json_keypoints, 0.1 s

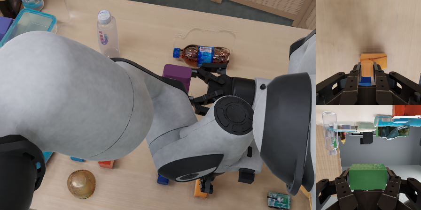R 479 -27 170, 0 100 0, -100 0 1, 60. L 309 -107 67, -2 2 -100, -100 2 2, 20. Camera 76 -33 897, 42 7 -90, 17 -99 0
{"right": {"points": [478.4, -147.1, 169.9, 518.9, -27.3, 169.5, 439.1, -26.9, 169.9]}, "left": {"points": [312.0, -109.5, 186.6, 289.2, -107.1, 67.1, 329.3, -107.8, 66.2]}}

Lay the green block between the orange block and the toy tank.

{"right": {"points": [478.3, -147.1, 169.7, 498.9, -27.2, 169.4, 459.0, -27.0, 169.6]}, "left": {"points": [312.3, -117.2, 184.6, 302.4, -116.8, 64.6, 322.6, -117.1, 64.7]}}
